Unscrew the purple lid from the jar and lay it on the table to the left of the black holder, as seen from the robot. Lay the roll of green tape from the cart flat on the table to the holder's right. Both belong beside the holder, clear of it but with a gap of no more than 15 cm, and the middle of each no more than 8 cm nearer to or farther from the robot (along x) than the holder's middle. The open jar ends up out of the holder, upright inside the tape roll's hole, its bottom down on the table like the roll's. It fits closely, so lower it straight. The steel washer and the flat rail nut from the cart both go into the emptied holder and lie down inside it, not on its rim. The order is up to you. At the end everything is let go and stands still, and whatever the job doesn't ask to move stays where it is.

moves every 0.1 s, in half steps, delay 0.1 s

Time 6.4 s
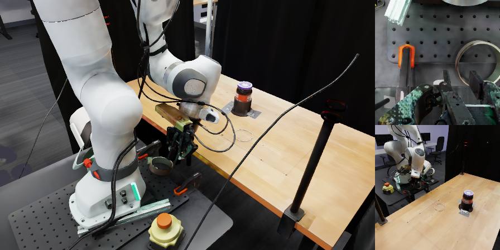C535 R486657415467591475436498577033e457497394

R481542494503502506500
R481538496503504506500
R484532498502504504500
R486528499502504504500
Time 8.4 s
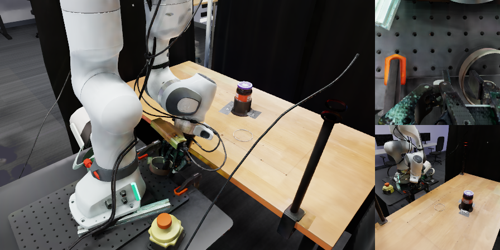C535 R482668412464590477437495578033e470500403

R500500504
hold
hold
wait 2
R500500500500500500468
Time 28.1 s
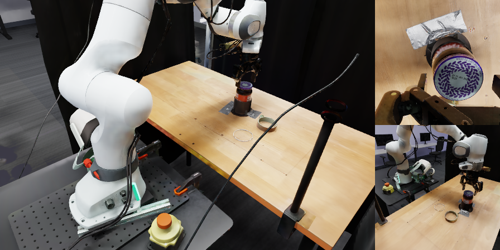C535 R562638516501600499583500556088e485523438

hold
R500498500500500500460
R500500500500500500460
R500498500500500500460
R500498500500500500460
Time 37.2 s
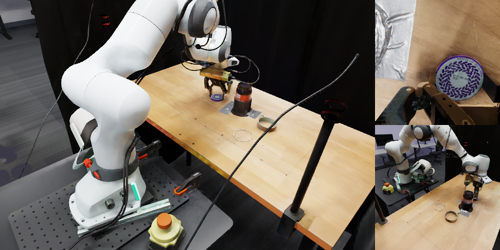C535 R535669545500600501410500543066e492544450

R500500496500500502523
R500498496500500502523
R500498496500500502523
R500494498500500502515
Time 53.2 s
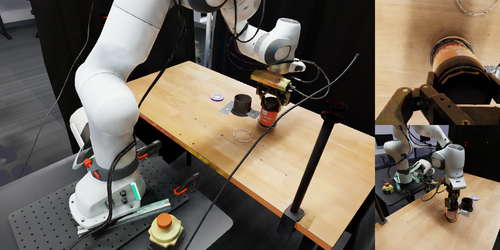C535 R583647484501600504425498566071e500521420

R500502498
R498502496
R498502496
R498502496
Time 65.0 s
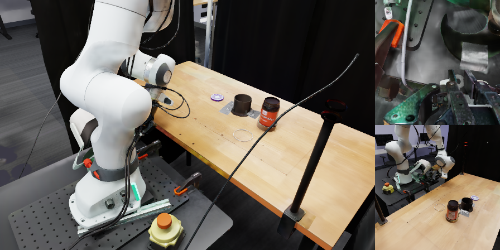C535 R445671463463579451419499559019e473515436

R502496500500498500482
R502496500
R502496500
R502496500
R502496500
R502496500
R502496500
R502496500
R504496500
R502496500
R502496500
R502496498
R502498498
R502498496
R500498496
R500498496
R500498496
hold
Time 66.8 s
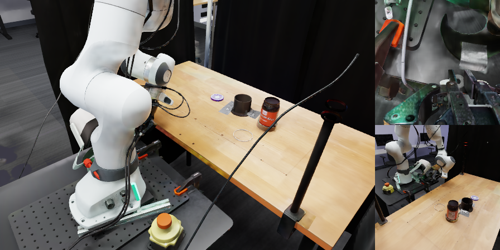C535 R445671463464579451419499558019e472515436

R509474509
R516448520
R528428537
R533418549
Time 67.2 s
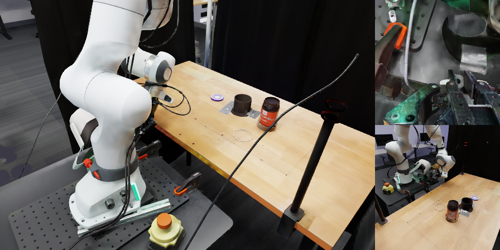C535 R446668463464579450418500557019e471513434

R538418554
R538422556
R544430556
R550438555
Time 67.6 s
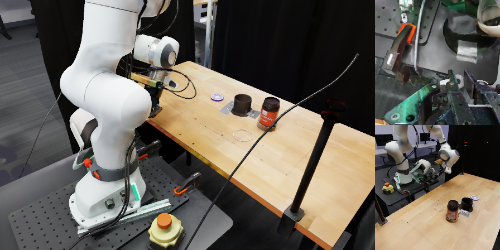C535 R452655470466579450418500557019e468509429

R562448554506500501490
R572458553512494499490
R579470548516490496490
R585478545516488496490
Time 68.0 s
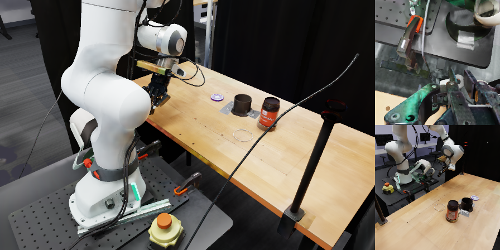C535 R461647478467581452417499556019e468507426

R589486541516488496490
R591490541516488496490
R593496541516488496490
R595498542518486496490
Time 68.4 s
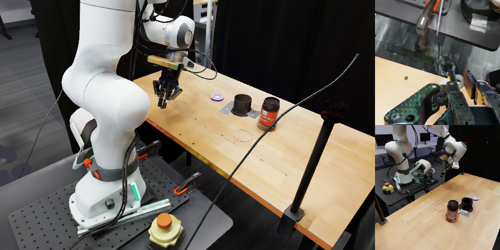C535 R473644483472586457413497550019e469507424

R595500544519486494490
R596502548519486494490
R594506551521488494490
R594508551521488494490
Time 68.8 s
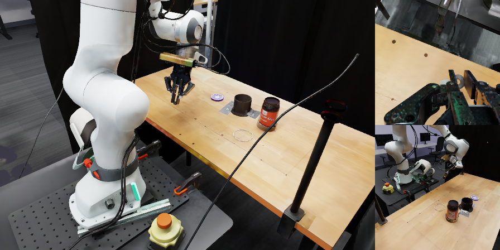C535 R487641487478590462410496543019e471507423

R596510552522488496490
R598512552522486496490
R598514554522486496490
R598516554522486496490
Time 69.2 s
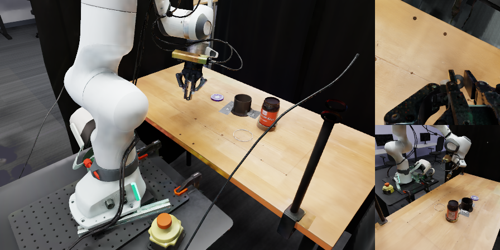C535 R500639492484594469407496536019e473507422

R598518556522486496490
R598518556522486496490
R600520556521486494490
R600520556519486494490
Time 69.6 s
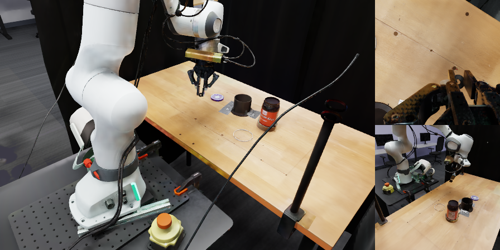C535 R513637497489597476404496529019e475508422

R600520556519486494490
R601520558522486496490
R603520558522486496490
R604520555522486496490
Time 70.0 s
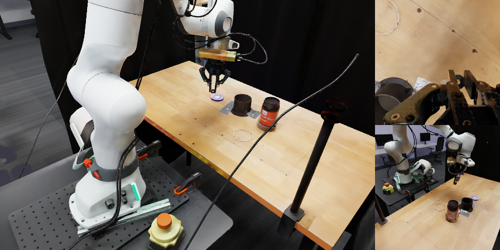C535 R526636502493599484402497522019e479510423

R604520555521486494490
R605520557521486494490
R605522557521488494490
R605522557522488496490
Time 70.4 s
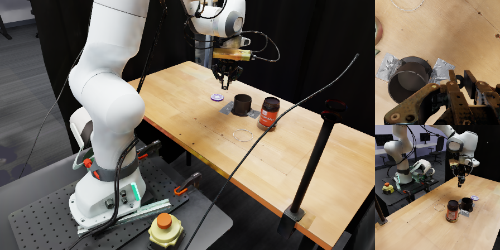C535 R540635507497600493401498514019e484512424

R604534555516492496490
R602546554512494499490
R588572551508498499490
R575594546
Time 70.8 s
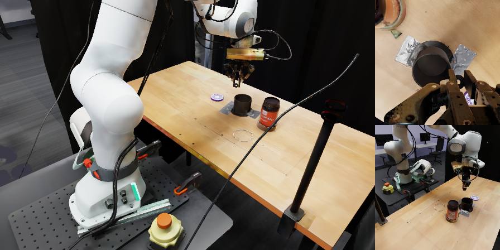C535 R552635512500600498400500510019e489517426

R552586537
R540588532
R529584527
R525578524
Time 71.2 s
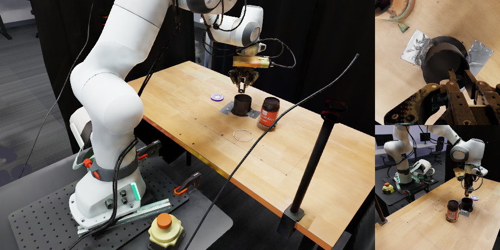C535 R558644515499600498400499509019e495524430

R520574520
R518566518
R516560516
R516550516
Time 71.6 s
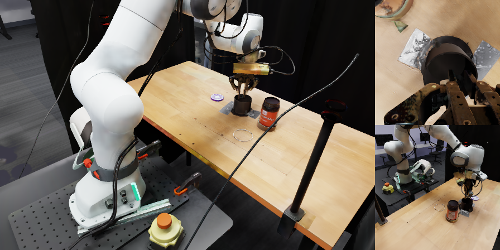C535 R559651515499600499400499509019e498527432

R516546516
R516546516
R516546516
R514550517
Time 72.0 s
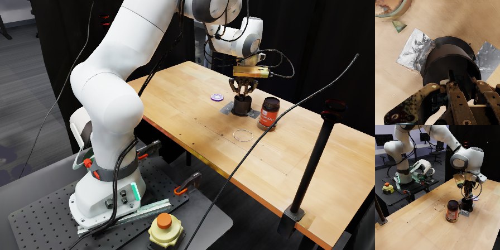C535 R559654515499600499400499509019e498529432

R514546517
R514540517
R514534517
R514530517
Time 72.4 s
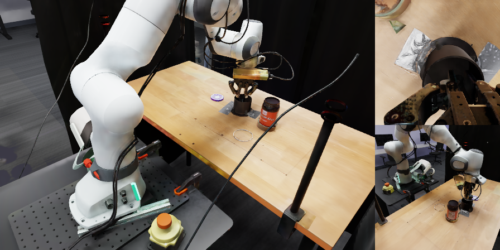C535 R559656515498600499400499509019e499530433

R514528515
R511528513
R507520507
R505512506
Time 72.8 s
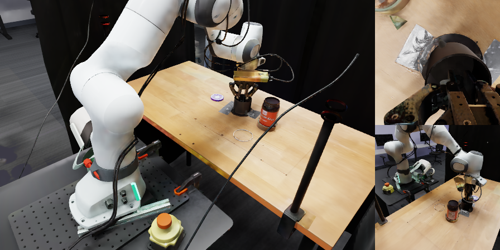C535 R560659517499600500400499509019e500532434

hold
R500494500
R498492498
R498494496
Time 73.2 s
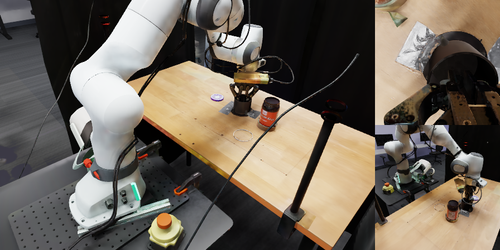C535 R561661518500600501400500509019e501534435

R496496496
R495496494
R495496494
R497496494
R497496494
R497496494
R497496494
R495498494
R495498494
R495500494
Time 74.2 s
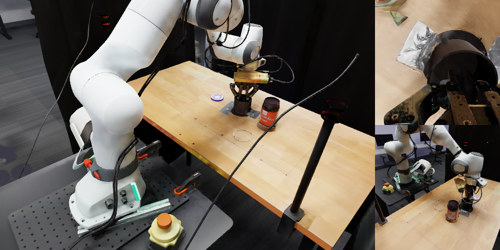C535 R561660518500600501400500510019e501533435

R498500496
hold
hold
hold
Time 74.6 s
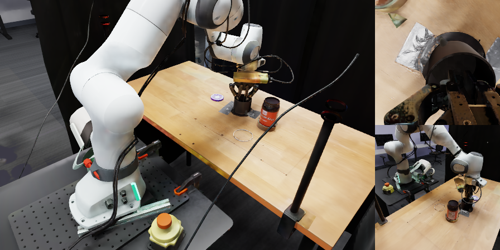C535 R561660517500600501400500510019e501533434

hold
R500500500500500502514
R500500500500500502508
R500500500500500502508
hold
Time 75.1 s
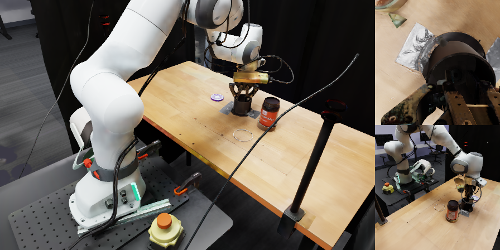C535 R561660517500600501400500510026e501533434

R500470500
R500440500
R500414502
R498398504
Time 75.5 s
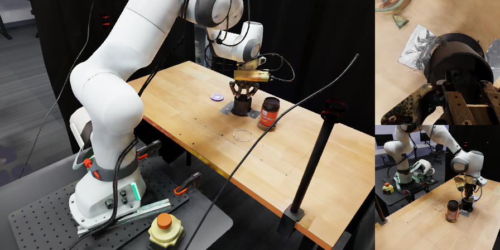C535 R561657517500600500400500510026e500531434

R488398499
R477402494
R454430479503502506500
R434454461501502508500
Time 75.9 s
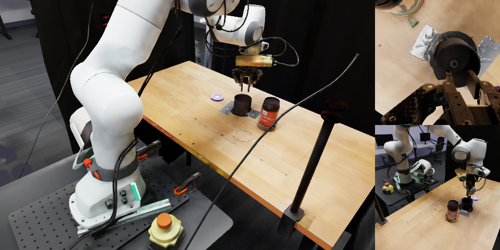C535 R562641516502600499401502510026e495524430

R418482446495508511500
R409498439489516513500
R407506437485520514500
R407508439486522516500
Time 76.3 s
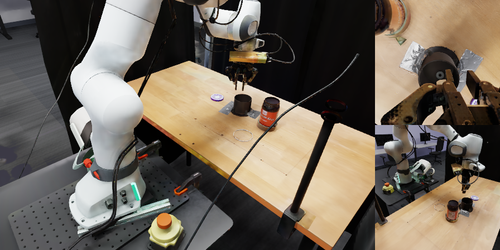C535 R554638509499600495401500512026e491518426

R408508443485524514500
R410506445483524514500
R410504447483524514500
R410504447483524514500
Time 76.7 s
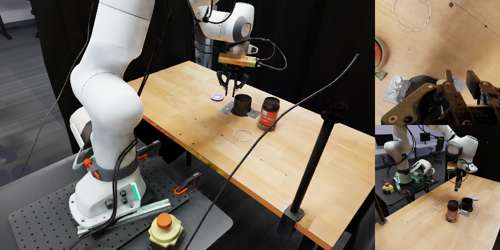C535 R541640498491598484403496525026e487514424

R410504449485524514500
R410504449485526514500
R410504449483526514500
R412502449483524512500
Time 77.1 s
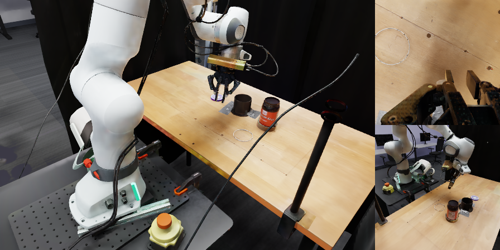C535 R530641488483595475407493537026e484512422

R412502449483524512500
R412502451485524512500
R412504451485526512500
R412504451485526512500
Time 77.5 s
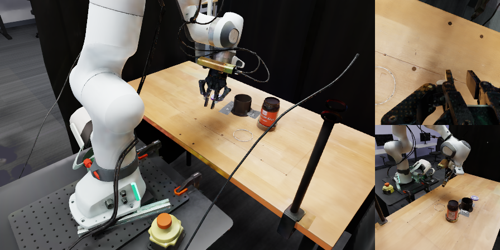C535 R518643479475591467412493548026e481510421

R412502451483526514500
R412502451483524514500
R415502453483524512500
R415504455485524512500
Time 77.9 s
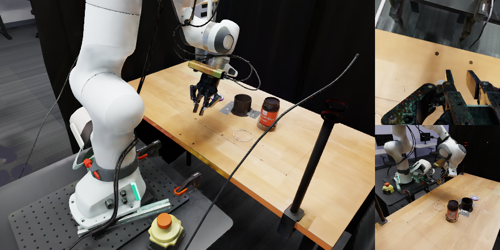C535 R507644469465585461419494558026e479508419

R413502455485526512500
R413502455483526512500
R415502455483526512500
R417502454483526512500
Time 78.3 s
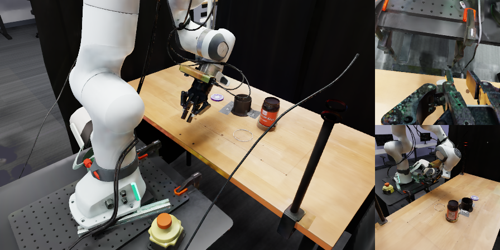C535 R495645459456579456426496567026e478507418

R417502454485524510500
R419502454487524509500
R419504454493518507500
R421506454498512504500
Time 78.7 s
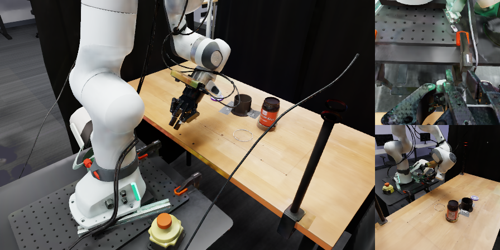C535 R483647450448571453434500575026e476506417

R423512456502508500500
R423520460506506495500
R444516480508504495500
R448520485510502495500
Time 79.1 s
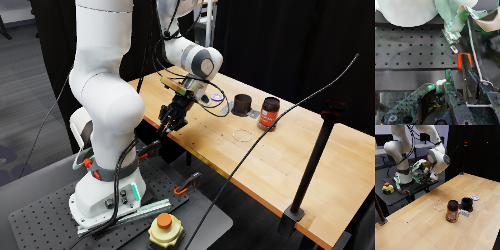C535 R473649440444568452436501577026e473504415

R457522490510502495500
R457526492510504495500
R468520501510502497500
R472520505510502497500
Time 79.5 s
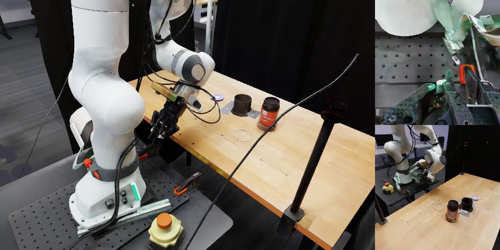C535 R466651435445568452436502577026e470503414

R477520510510502497500
R479520512510502497500
R481520514510502497500
R482520516510502497500
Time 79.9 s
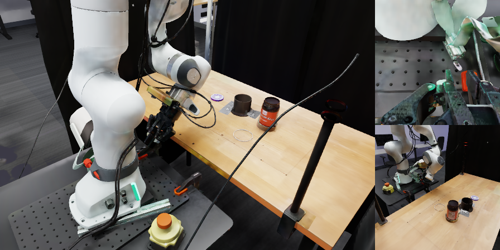C535 R463653432445568452436502577026e470503414

R484518516510502499500
R482518516510502499500
R484520516510502499500
R486518520510500499500
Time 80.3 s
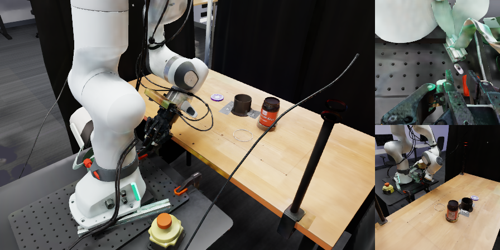C535 R461655431445569453436502577026e470503414

R490514523510500499500
R493512527510500499500
R495510529510502499500
R495510529510502499500
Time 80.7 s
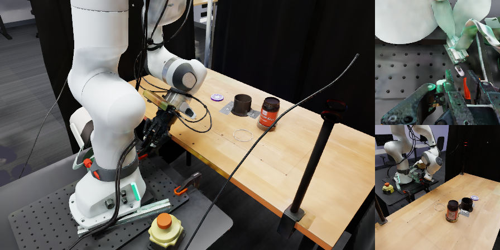C535 R461656430445569453436502577026e469503414

R495510527510502499500
R496508521508500499500
R497504514
R499502506
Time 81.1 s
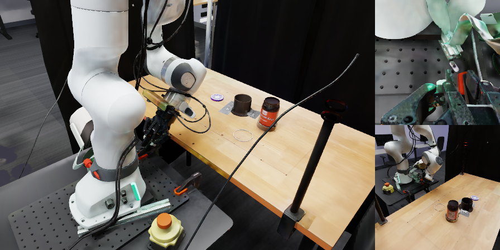C535 R460657433445571456437500577026e469503414

hold
hold
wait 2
R487516489
R476530478
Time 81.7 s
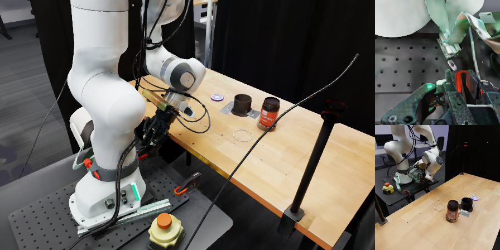C535 R460657433446572456437499577026e469503414

R474530479
R471532477
R474530481
R481522488
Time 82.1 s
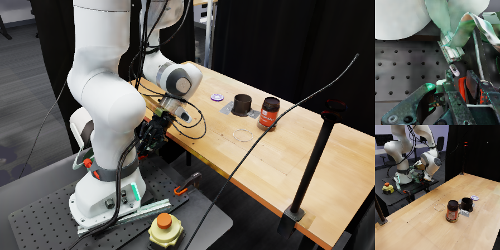C535 R457661430446572456437499578026e470504416

R483522490
R483520492
R487516493
R487516493
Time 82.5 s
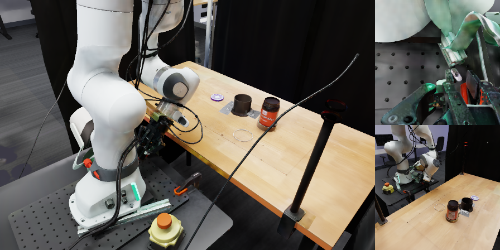C535 R455664428446572456437499578026e472505418

R487516495
R487516495
R487518495
R487518493
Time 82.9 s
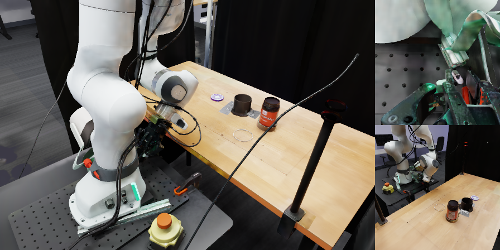C535 R454665427446572456437499578026e473506419

R487518493
R489514495
R492510499
R494506501
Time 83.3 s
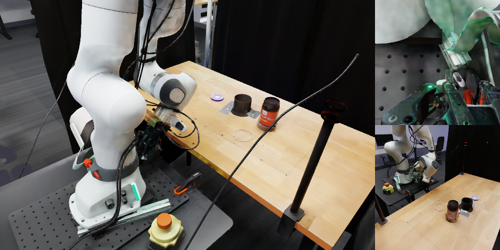C535 R452667426446572456437500578026e475507421

R494504503
R496502502
R496502502
R496502502
R496502502
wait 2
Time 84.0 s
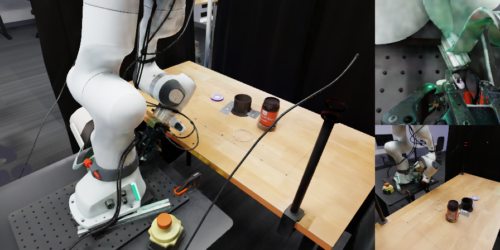C535 R452668426446571456437499577026e475507421

hold
hold
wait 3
R502500500498500502474
R502500500498500502474
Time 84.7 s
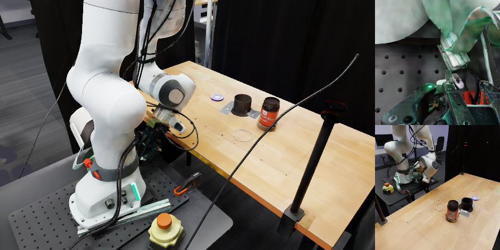C535 R451668426446571456437499577026e475508421

R502500500498500502477
R496500504498502502486
R496500502498500502491
R496500502498500502491
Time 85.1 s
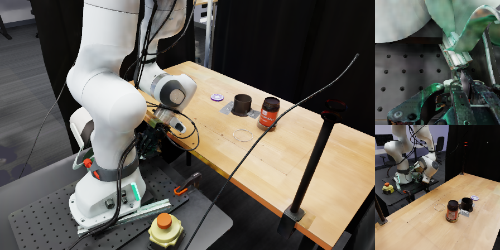C535 R452668426445571456437499577010e475508421

R496500502498500502491
R496500502
R496500502
hold
R509476511
R522452520
R537432530
R552418539
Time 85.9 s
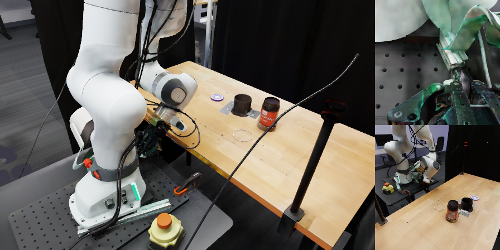C535 R452666428444570455436499577010e475507421

R567414543
R570412537
R576418530
R579426526496500496491
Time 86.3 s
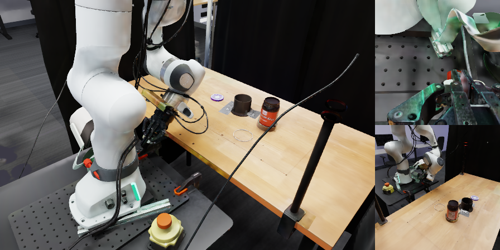C535 R459657437443570457437496577010e471504416

R585436527497504490491
R589444529499508486491
R592454531500510480491
R592460531500510478491
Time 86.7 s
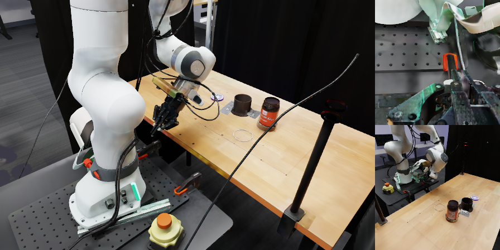C535 R469650446444573460439496579010e469503413

R592466531499512476491
R594470530499512476491
R596474532499512476491
R598478534501514476491
